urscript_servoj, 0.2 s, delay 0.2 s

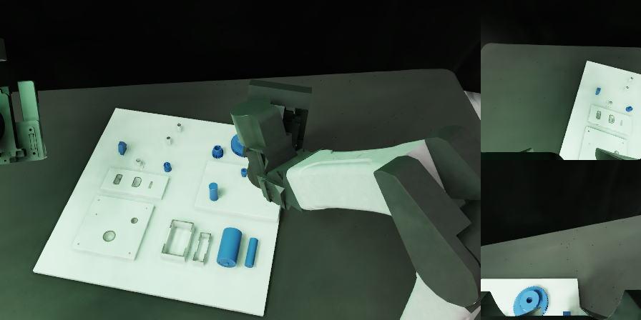R joints 28 96 48 18 40 22, 417 -139 88, 89 -26 -38, -29 -96 -3, 45. L joints 0 73 71 -42 0 0, 334 254 212, 72 1 -69, 1 -100 0, 74. Camera -121 -8 717, 62 -8 -78, -13 -99 0
servoj([0.4900, 1.6712, 0.8316, 0.3224, 0.6991, 0.3879]) # right
rq_move(100) # right
servoj([0.0053, 1.2702, 1.2342, -0.7299, -0.0054, 0.0029]) # left
rq_move(0) # left

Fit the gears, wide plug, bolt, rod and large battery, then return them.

servoj([0.4931, 1.7279, 0.7843, 0.3638, 0.7132, 0.3984]) # right
rq_move(101) # right
